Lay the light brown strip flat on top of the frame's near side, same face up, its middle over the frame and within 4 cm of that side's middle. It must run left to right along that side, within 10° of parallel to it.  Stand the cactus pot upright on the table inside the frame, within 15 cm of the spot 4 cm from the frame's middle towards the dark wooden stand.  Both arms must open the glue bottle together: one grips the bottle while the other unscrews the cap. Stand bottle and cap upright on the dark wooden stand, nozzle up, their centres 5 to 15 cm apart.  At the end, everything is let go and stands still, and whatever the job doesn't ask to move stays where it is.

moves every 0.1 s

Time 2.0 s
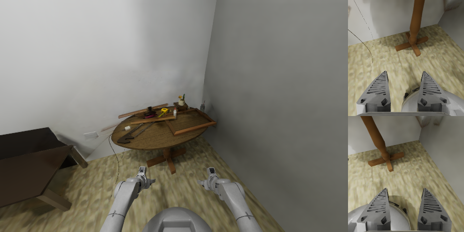C533 R562718344499589546600500502119e553609229 L445718344497587548600503500119e437609231 E500533

L500500501e498500501 B500500498 E502501
L498499506501503499500e490499503
L496498512502506497500e480497507
L492496517503509496500e471494510
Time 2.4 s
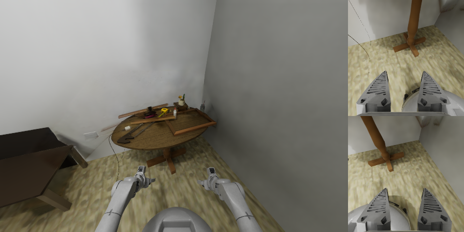C533 R562718344499589546600500502119e553609229 L445718347503587550600500494119e432608232 E500533

L486492520503511496500e463490513
L480488521503513496500e456485516
L474482522504514496500e451479519
L466476521503514496500e448473520
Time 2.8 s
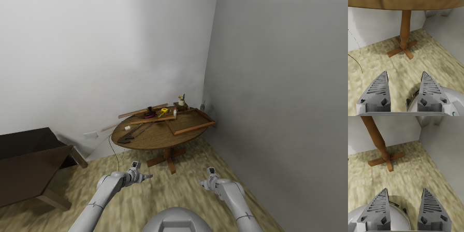C533 R562718344499589546600500502119e553609229 L440713354518584551597493478119e417603238 E500533

L459468519503515496500e447466522
L454458518502515496500e448459523
L449450515502515497500e452453523
L446440514502514498500e456447521
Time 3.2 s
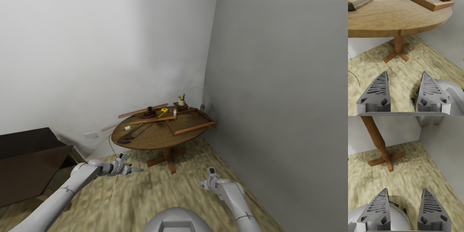C533 R562718344499589546600500502119e553609229 L422695360537580547588485455119e395585247 E500533

L445433510502513499500e461443519
L446427508502512499500e468441516
L449424504501511500500e475442514
L454423502501510500500e481444511
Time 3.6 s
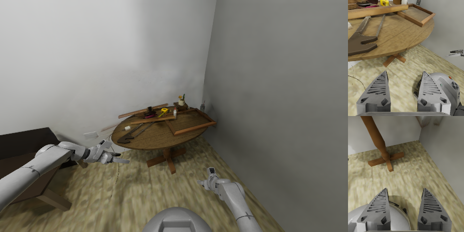C533 R562718344499589546600500502119e553609229 L403666361548578541579483441119e382563253 E500533

L461426501502509500500e486448508
L468433499502507501500e491454505
L475443498502506502500e494462502
L482457498501504501500e497472502
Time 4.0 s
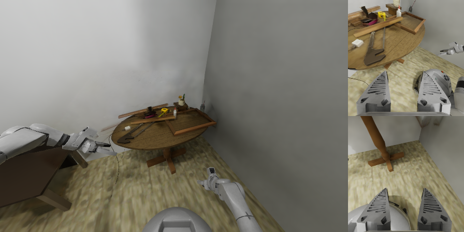C533 R562718344499589546600500502119e553609229 L392641360552577537572484433119e379546255 E500533

L489474499e499483501
L494489500e500493500
L498497500
hold
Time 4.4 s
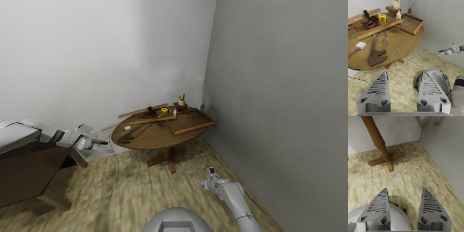C533 R562718344499589546600500502119e554609229 L390637360552577537572484432119e378542255 E500533

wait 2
R501498502e501500500
R506491509502501500500e504501502
R511480519504503501500e509502503
R518469528506505501500e514502506
R521459535507505501500e517502508
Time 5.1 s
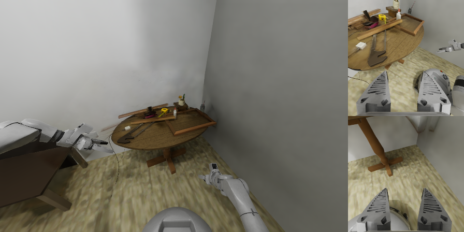C533 R565709352500586551600502497119e557610231 L390637360552577537572484432119e378542255 E500533

R522450539508504502500e521502510
R522441543510504502500e524502511
R519432543511503502500e526501512
R514425541511501502500e528500513
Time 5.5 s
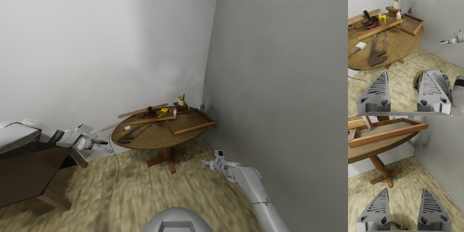C533 R572684369499578563599508493119e567610235 L390637360552577537572484432119e378542255 E500533

R509420538511499502500e530498515
R503416534511498501500e531497515
R497414527511496500500e531495515
R491415520511494499500e530493515
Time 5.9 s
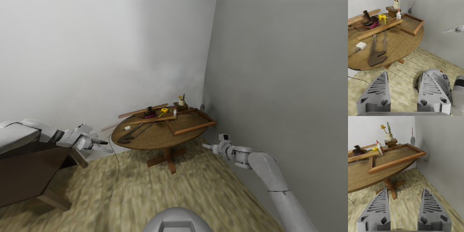C533 R571655380494569572599512497119e577609241 L390637360552577537572484432119e378542255 E500533

R485419512510492499500e529492515
R481424505509491498500e528491515
R479431499508491496500e526490514
R478440494507490495500e524490513
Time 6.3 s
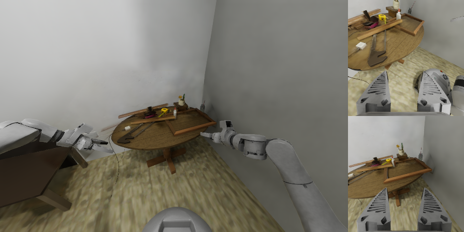C533 R561621382484558580599510512119e589605247 L390637360552577537572484432119e378542255 E500533

R479449491507491495500e521490511
R481459489506492495500e518491508
R483469488504493495500e515492508
R488478490503495496500e511494508
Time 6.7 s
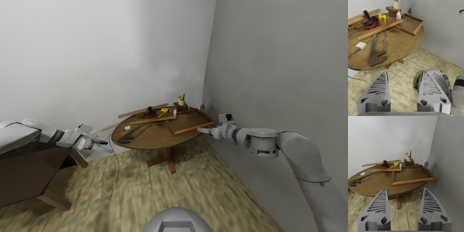C533 R554607378479554581597504523119e595602250 L390637360552577537572484432119e378542255 E500533

R494486495502497497500e506496505
R498495498e503498503
R501498500
hold
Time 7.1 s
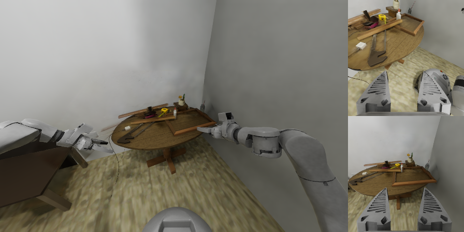C533 R552604377478553582597501525119e597601251 L390637360552577537572484432119e379542255 E500533

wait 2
B504497501
B509494502
B513492503
B516489503
B518488503
B518487502
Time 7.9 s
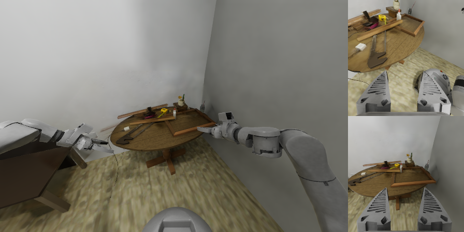C533 R551606374478553582597501525119e595604248 L388639357552577537572484432119e377545252 E500533

B518487503
B519487503
B519487503
B519487503
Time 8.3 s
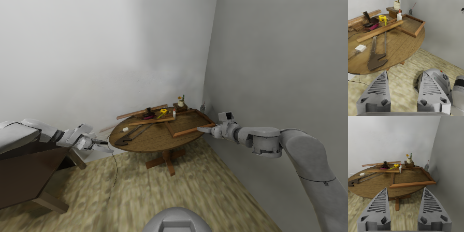C533 R552605379478553582597501526119e597602253 L390638361552577537572484432119e378544256 E500533

B518487503
B518487503
B518487503
B518487503
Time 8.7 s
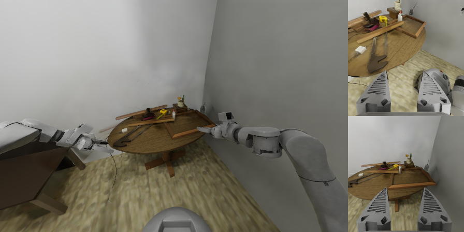C533 R551604376479553582597501525119e596601250 L389637359552577537572484432119e377542255 E500533

B518487503
B518487503
B518487503
B519487503
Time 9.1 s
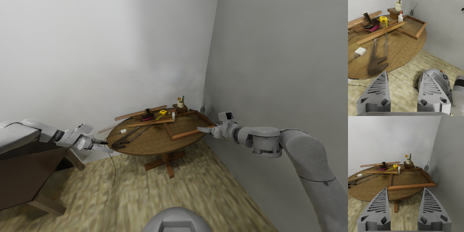C533 R553605376479553582597501524119e596602250 L391638361552577536571484432119e378544256 E500533

B519487503
B519487503
B519487503
B518487503
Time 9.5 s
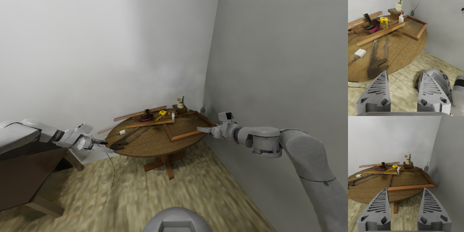C533 R555605376479553582597501525119e599602250 L393638361552577536571484432119e380544256 E500533

B518487503
B518487503
B518487503
B518486503
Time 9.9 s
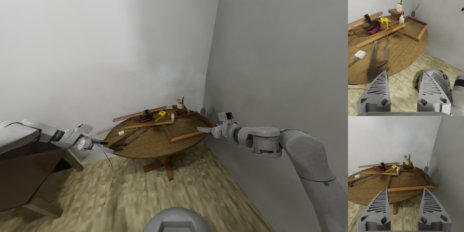C532 R555604376478553582597501526119e600601251 L393637359552577537572484432119e382543254 E500533

B518486503
B518486503
B519487503
B519487503
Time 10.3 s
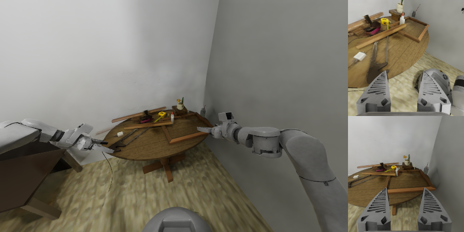C533 R553605375479553582597501524119e596603249 L391638361552577536571484431119e377544256 E500533

B519487503
B518487504
B518487503
B518487503
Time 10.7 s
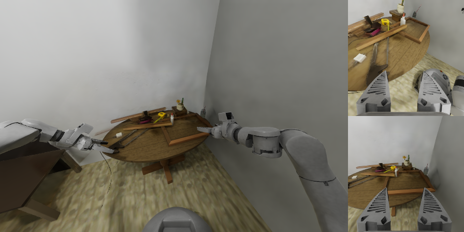C532 R549603379478553582597501526119e594600253 L387636362552577537572484432119e375542257 E500533

B518487503
B518487503
B518487503
B518487503
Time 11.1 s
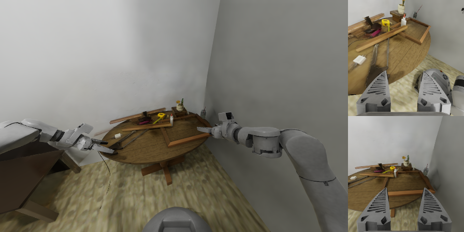C533 R552606376478553582597501525119e597603250 L390639359552577537572484432119e378545254 E500533

B518487503
B519487503
B519487503
B519487503
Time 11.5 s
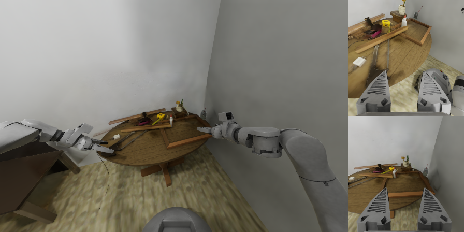C533 R554608378478553582597501526119e600605253 L392640360551577537572484433119e381546255 E500533

B519487503
B518486503
B518486504
B518486503
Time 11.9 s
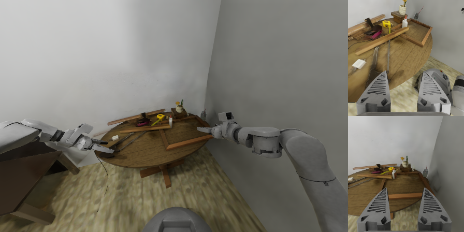C533 R554605377479553582597501525119e598602251 L392638361552577537571484432119e379544256 E500533

B518487503
B518487503
B518487503
B518487503
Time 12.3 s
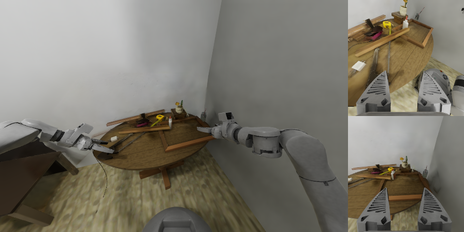C533 R553605376479553582597501525119e597602251 L391638360552577537572484432119e379543256 E500533

B518487503
B518487503
B518487504
B518487503
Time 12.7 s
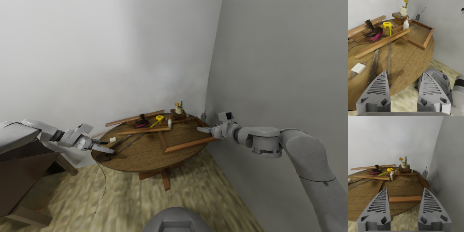C532 R554604376479553582597501525119e598601250 L391636361552577536571484432119e379542256 E500533

B518487503
B519487503
B519487503
B519487503
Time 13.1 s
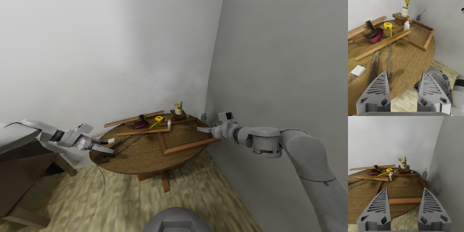C533 R554605378479553582597501525119e598602252 L392637362552577537571484432119e380543257 E500533

B518487503
B518486503
B518486503
B518486504
